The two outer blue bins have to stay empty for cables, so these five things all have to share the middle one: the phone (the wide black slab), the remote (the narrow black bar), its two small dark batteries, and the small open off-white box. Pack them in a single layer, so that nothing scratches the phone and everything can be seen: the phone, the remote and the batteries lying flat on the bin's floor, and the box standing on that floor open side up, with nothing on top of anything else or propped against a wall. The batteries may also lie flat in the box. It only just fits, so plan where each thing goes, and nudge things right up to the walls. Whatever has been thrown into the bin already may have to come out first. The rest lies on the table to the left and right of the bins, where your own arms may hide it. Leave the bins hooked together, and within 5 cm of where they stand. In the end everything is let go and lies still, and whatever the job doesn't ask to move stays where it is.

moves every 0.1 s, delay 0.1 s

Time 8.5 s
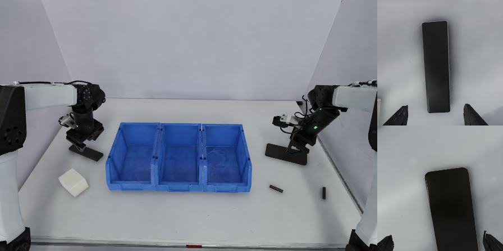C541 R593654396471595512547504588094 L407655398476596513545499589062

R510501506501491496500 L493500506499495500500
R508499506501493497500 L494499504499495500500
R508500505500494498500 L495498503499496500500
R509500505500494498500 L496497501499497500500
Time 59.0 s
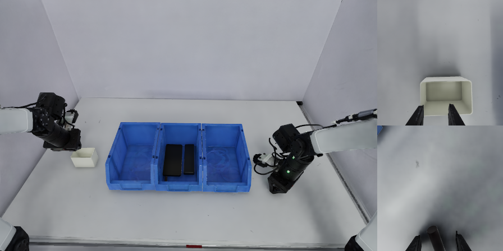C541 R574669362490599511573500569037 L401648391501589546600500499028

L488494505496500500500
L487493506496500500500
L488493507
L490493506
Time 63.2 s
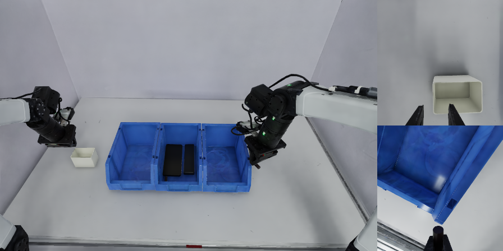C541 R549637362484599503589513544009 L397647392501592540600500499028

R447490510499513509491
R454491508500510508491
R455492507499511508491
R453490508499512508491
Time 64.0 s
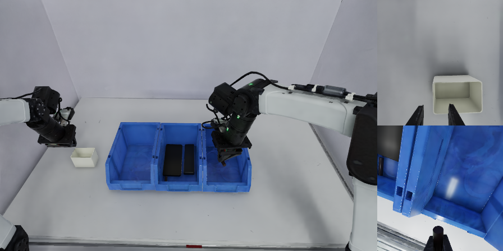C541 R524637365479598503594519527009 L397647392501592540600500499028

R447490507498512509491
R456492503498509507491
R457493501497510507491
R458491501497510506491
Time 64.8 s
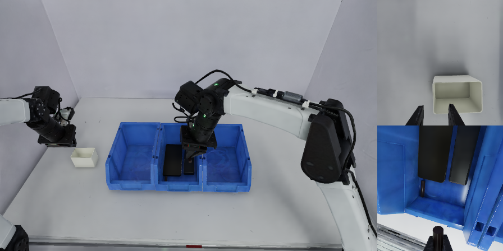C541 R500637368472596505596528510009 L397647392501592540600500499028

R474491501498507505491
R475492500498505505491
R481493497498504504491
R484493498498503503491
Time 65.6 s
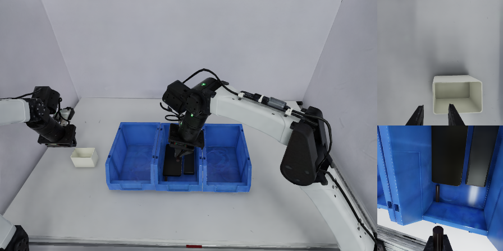C541 R492637369470595505595530501009 L397647392501592540600500499028

R485492498499501504491
R489493498499501503491
R493493497
R494493497
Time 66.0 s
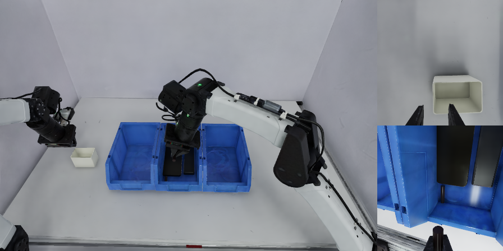C541 R489637369469595505595531500009 L397647392501592540600500499028

R494492497500500503491
R493492497500500503491
R493492498500500503491
R495494499
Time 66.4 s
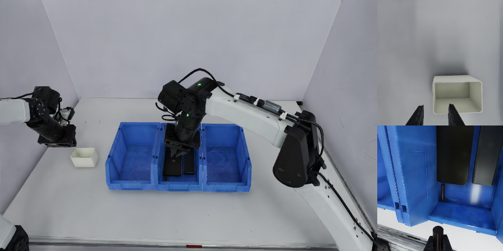C541 R488636369469595504595531499009 L397647392501592540600500499028

R497499499
R500503500
R501503500
R501503500
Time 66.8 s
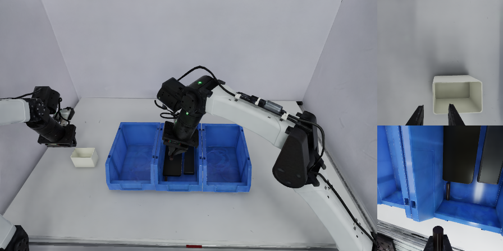C541 R487634368467594504594533499009 L397647392501592540600500499028

R501502500
R501502501
R501502501
R501502500
R501502500
R501502500
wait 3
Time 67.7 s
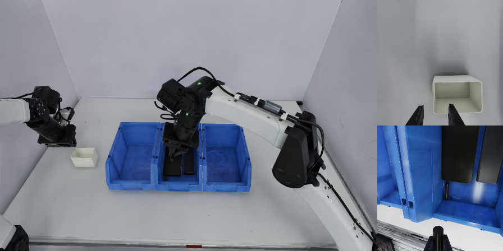C541 R488635368468595504595533499009 L397647392501592540600500499028

R499509501 L499507501
R498518501 L498513501500499500500
R496530501 L497520502
R492528503502500502491 L496527501500498500500
R489514505504500505491 L497527498
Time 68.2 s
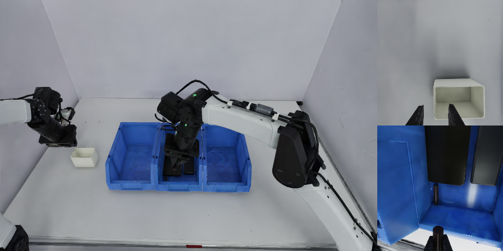C541 R489647366473596500596527498009 L397648393501591541600500499028

R486512506505500506491 L498525496
R487517504504500505491 L499519497
R488519503503500504491 L499516497
R488516503503500503491 L499517496
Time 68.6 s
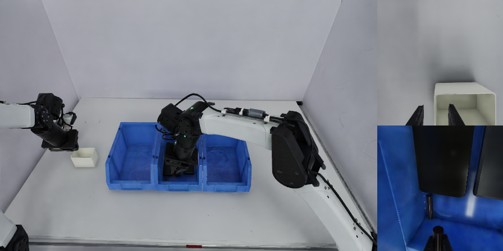C541 R488656367472596500596528498009 L396654394500591541600500499028

R489516503503500503491 L499517495
R492518502 L499516494
R495516500 L499514493
R495513501 L499512493
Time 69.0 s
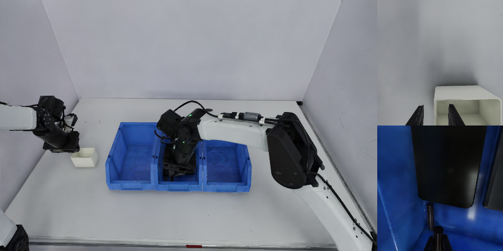C541 R487661367470595501595530498009 L396656395500591542600500499028

R495510501 L499511493
R495510501 L499510493
R496509500 L499510492497498500500
R496510500 L499510492497498500500
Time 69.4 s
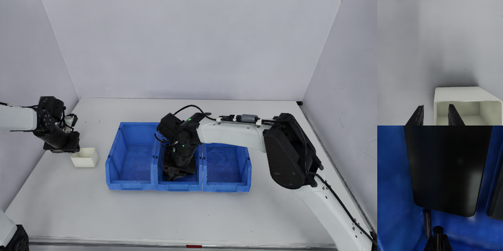C541 R486663367470595502595530498009 L396656395500591542600500499028

R497510500 L499509493
R497510500 L499506495
R498508500 L499502498
R498506500
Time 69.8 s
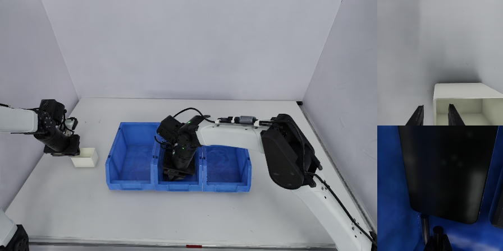C541 R486666367469595502595531498009 L396659393500592540600499500028

R498503500
R498502500
R498502500500500500514
R498502500500500499508
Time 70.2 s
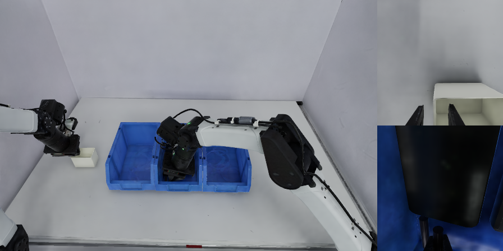C541 R486666367469595502595531499009 L396659393500592540600499501028

R498502500500500499507
hold
R498496501
R498495500
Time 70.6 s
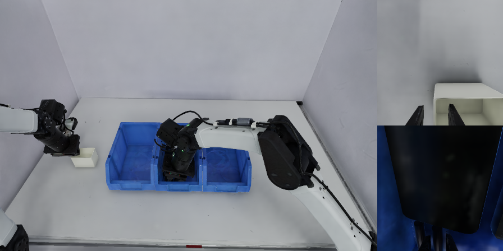C541 R486668367470595502595530498017 L396659393500592540600499501028

R498495500
R499496501
R500497500
hold
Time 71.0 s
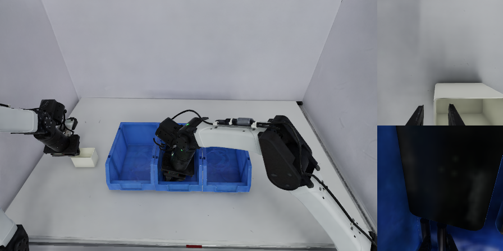C541 R485667367470595502595531499017 L396659393500592540600499501028

R502501499
R502501499
hold
hold
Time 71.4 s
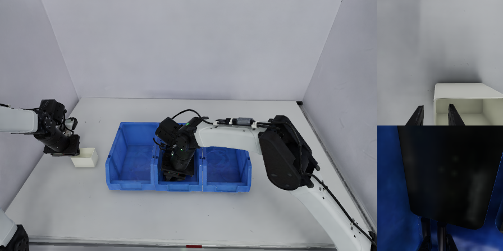C541 R485667367470595502595530499017 L396659393500592540600499501028

R503492500 L500500500501500500472
R504484500 L500500500501500500472
R504469500501500501500 L500500500501500500486
R502454501503500504500
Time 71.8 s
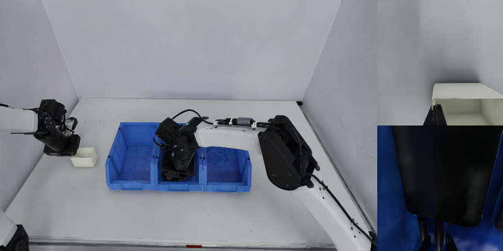C541 R486667366471596501596529498017 L396659393500592540600499501002

R500449502504500505500
R499436504505500507500
R497429505506500508500
R498426504506500509500
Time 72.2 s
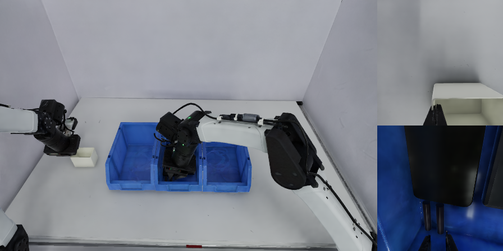C541 R487659366471596501596529498017 L396659393500591541600499501002

R500438503505500507500
R508441502505501505500 L501493498
R515443502505501504500 L503486498
R520441502505501503500 L504480497
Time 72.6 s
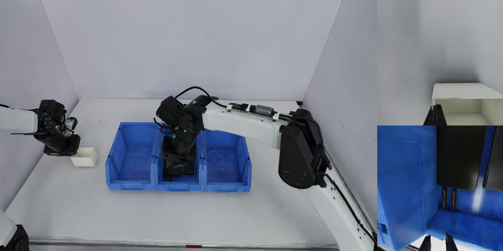C541 R486646366467594504594533499017 L396659393500591541600499501002

R531446504506501501522 L506467498
R541455507507501499522 L508455500500501500498
R551466509508501496515 L509447503
R544479508506500495500 L508455504
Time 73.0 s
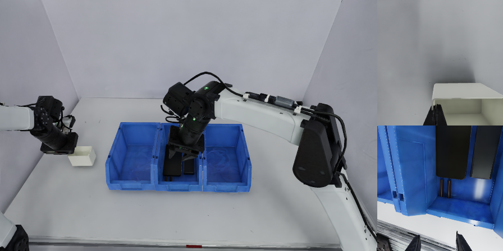C541 R493634366467594507594533499038 L396653391500592539600500502002

R543485507506500494500 L513457499
R543488507506499493500 L516458495
R551489505506499492500 L520450494
R542485507507499494500 L516455496
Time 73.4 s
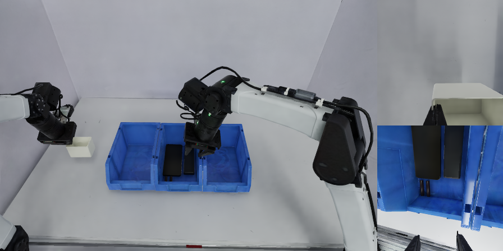C541 R505633367473596509596527498039 L399642392500592539600500501002

R543483508508500495500 L522459494
R544486507508499494500 L528466490498499500498
R551490506507499492500 L537466488
R542490508507499494500 L531469491
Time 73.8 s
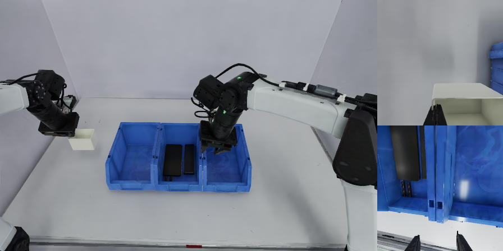C541 R517631367479597512598521499039 L405633390500592539600500500002

R543490508507499494500 L531475490
R545492505507499493500 L533480489499498500498
R552494505507499492500 L541481488
R542492506507499493500 L536481492
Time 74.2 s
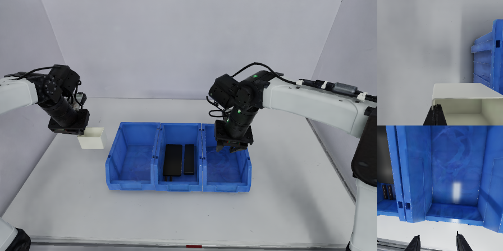C541 R529631368486598515599515498039 L415628388500593537600500499002

R539492508507499494500 L534486492
R537493507507499494500 L534489492500497500498
R544497505506499492500 L541490492500497500498
R536495506506499494500 L536491494
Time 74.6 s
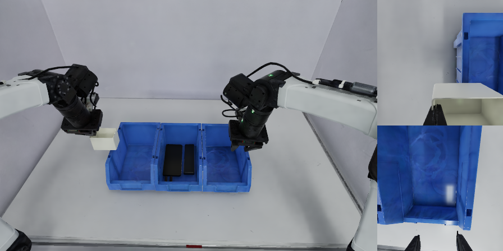C541 R540630369492598517600509498039 L427626384501593537600500498002

R532493507507499495500 L535495494
R528494506507498495500 L534497493498496501498
R531496505506499495500 L541495493499497501498
R525495507506499496500 L536494494
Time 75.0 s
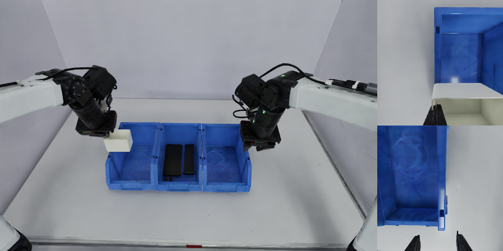C541 R549630370496598519600504498039 L438626382502593537600499498002

R521494507506499497500 L535495493
R517494506506499497500 L534495493499497501498
R517496505506499497500 L541495492499497502498
R515495505506499497500 L535496492
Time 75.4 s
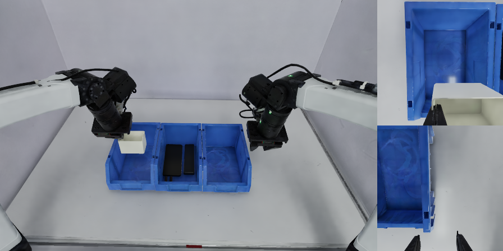C541 R554630370499598520600501498039 L450625380502593536600498498002

R512495505505499498500 L534497491499498502498
R509494506505499499500 L533497491499497502498
R507495505505499499500 L540495491499497502498
R507495505505500499500 L534497491
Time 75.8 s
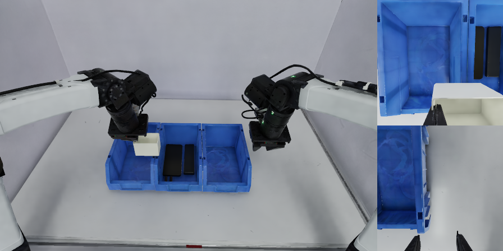C541 R556630370500598521600500498039 L462625377502593535600498498002

R507495504504500499500 L534498489
R506495504504500500500 L531498489499498503498
R504496504 L534496490
R502499502 L526497491
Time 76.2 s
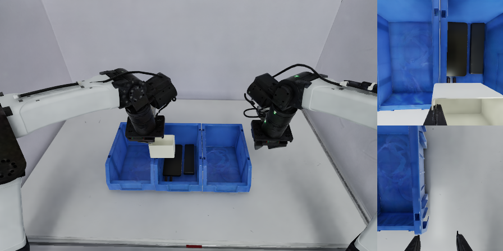C541 R557629371501597524600500498039 L474625375503594535600498498002

L520499490499499503498
L515498493499498503498
L517496494500498503498
L518498493
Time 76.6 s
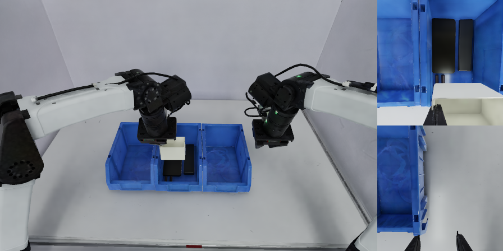C541 R557629372500597526600500499039 L481625373503594534600497499002

L513499492500500503498
L509499493500500503498
L507498495500500503498
L509497496
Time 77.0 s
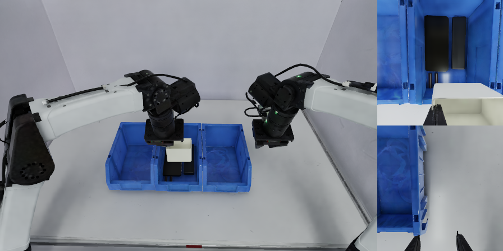C541 R557629372500597526600500499039 L485626372503594534600497499002

L511498495
L510499494500500503498
L507499495500500503498
L504499496500500503498
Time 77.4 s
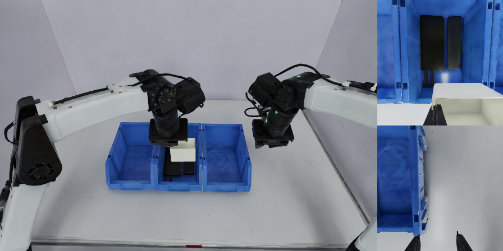C541 R557629372500597526600500499039 L488625372503594533600497499002

L501498496501500503498
L501498497501500503498
L501498497501500503498
L501498497
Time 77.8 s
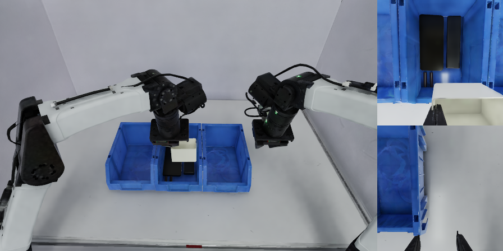C541 R557629372500597526600500499039 L488625371503594533600497499002

L501499497
L500500498
hold
hold
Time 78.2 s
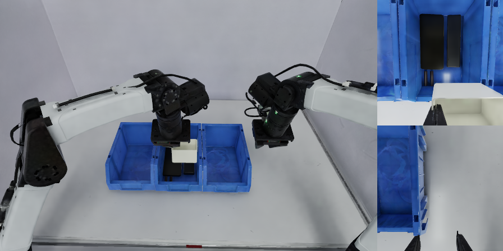C541 R557629372500597526600500499039 L489625370501594534600500499002

hold
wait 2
L501512500498500500498
L501523500495500500498
L502538500492500500498
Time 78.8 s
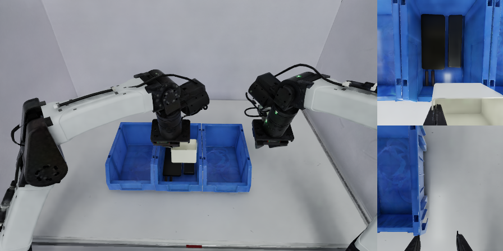C541 R557629372500597526600500499039 L489625371500594534600500499002

L502552499489500500498
L503555498488501499498
L503554500489500498498
L504548501490500497498
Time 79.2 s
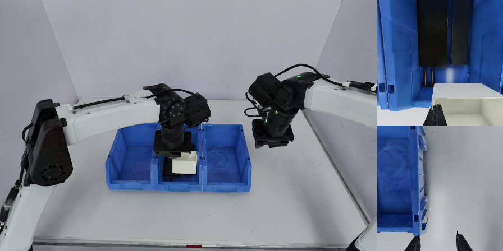C541 R557629372500597526600500499039 L489638369497596526600503499002

L504542501491500497498
L504538500493501497498
L502533500494501497498
L500526500496501497498
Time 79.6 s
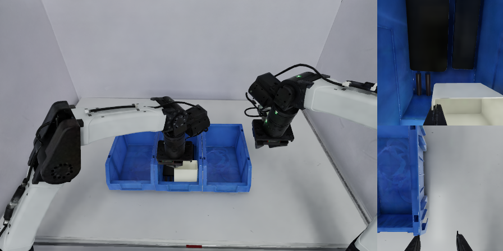C541 R557629372500597526600500499039 L490648370498598521600502500002

L500522501498501498498
L499520501500501498498
L498519500501501499498
L498516500
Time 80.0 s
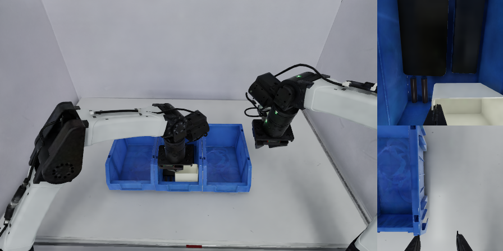C541 R557629372500597526600500499039 L490654370499598520600501500002

L499510499506501499498
L499508498511501499498
L497507496515501499498
L498504496517501499498
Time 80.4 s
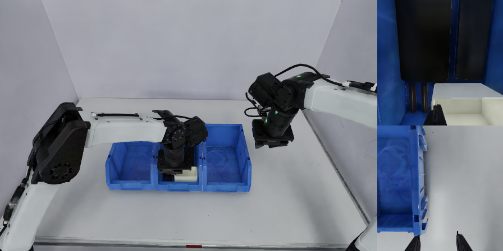C541 R557629372500597525600500499039 L490657370499597526600501500002

L498504497514500500498
L498504498511500500498
L497503499507500499498
L495503498503500500498
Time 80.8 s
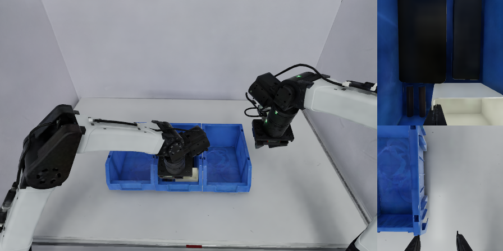C541 R557629372500597525600500499039 L491658369500592539600500499002

L494503497
L494503497
L494503498
L494503498
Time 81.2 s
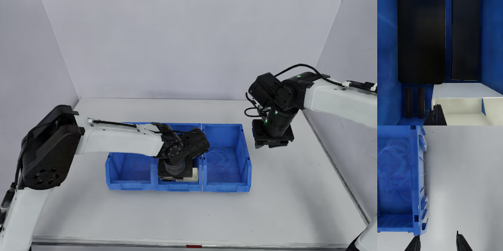C541 R557629372500597525600500499039 L491658369501591541600499499002

L494503498
L494503498
L495503498
L495503498
